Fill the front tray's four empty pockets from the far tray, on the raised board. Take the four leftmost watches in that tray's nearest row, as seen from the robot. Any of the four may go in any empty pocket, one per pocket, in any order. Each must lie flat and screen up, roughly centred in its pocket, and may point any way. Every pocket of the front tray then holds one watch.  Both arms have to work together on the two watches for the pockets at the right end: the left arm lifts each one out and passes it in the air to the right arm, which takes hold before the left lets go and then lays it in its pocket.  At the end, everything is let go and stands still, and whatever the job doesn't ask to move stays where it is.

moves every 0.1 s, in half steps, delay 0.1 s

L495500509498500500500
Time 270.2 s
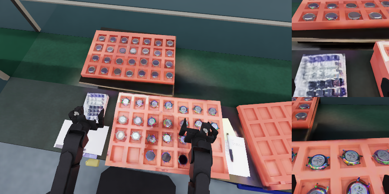C564 R557660299516537592599498483099e549658179 L437663314511539592599501488100e411658197

L493502519496500501500
L479498548492498501500
L464498572486498500500
L449496598482498501500
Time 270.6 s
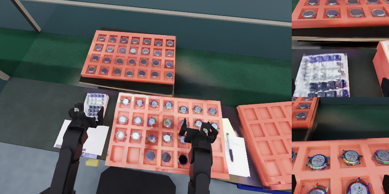C564 R557660299516537592599498483099e549658179 L435664319511543589599500488100e410657202

L439500610480496503500
L434504617478496503500
L436508616476496501500
L434510617474494504495
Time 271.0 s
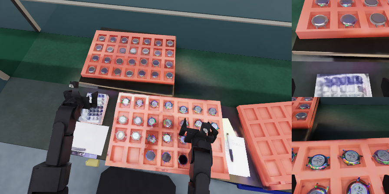C564 R557660299516537592599498483099e549658179 L425663339509556583599500489100e405653225

L436510614474494502495
L454518604478496501490
L469528593480498501490
L501544575484500500490
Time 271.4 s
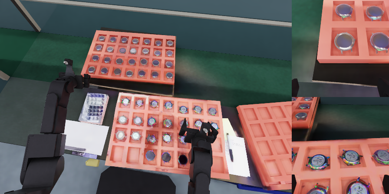C564 R557660299516537592599498483099e549658179 L414663361506566575600500492088e402642248

L515550564490500501490
L520546544492500501490
L522540527492500499490
L522526515494502501490
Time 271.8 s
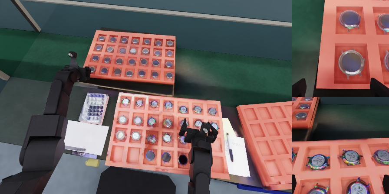C564 R557660299516537592599498483099e549658179 L414669374505569572600500493072e404633261

L517516508494502501490
L511506506498502502490
L511502505500502502490
L512500502500502500490
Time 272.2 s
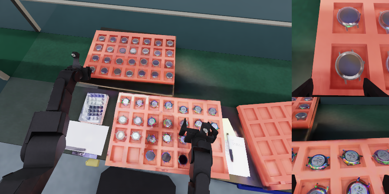C564 R557660299516537592599498483099e549658179 L415672375505570571600500493055e405631263

L512500502498502500490
L512500502500502500490
L513498504500502500494
L510500503
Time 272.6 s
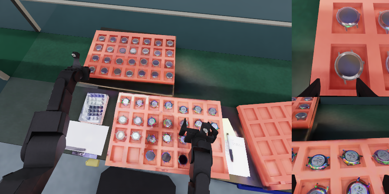C564 R557660299516537592599498483099e549658179 L415672375505570571600500493040e405631263

L507498503
hold
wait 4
L507506503
L515514504
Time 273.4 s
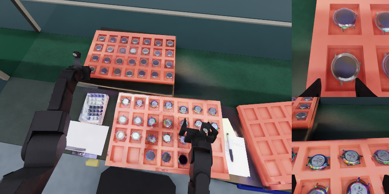C564 R557660299516537592599498483099e549658179 L416672376506570571600500492039e406630264

L517522504
L513524504
L503526504
L498526502
